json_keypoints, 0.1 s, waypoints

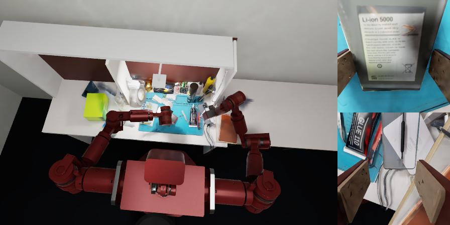R 425 -255 160, 13 6 -99, 43 -90 0, 40. L 418 19 30, 10 -5 -99, -45 -89 0, 66. Camera 35 -10 1263, 33 2 -94, 9 -100 1
{"right": {"points": [409.4, -262.1, 279.0, 412.4, -228.0, 160.2, 438.1, -282.3, 160.4]}, "left": {"points": [406.2, 24.1, 149.6, 398.3, -20.0, 30.2, 437.2, 57.2, 30.4]}}

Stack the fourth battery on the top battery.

{"right": {"points": [409.3, -262.2, 276.9, 412.3, -228.5, 157.9, 437.9, -282.7, 158.3]}, "left": {"points": [414.2, 19.7, 145.1, 400.5, -15.0, 25.1, 433.9, 51.5, 25.1]}}
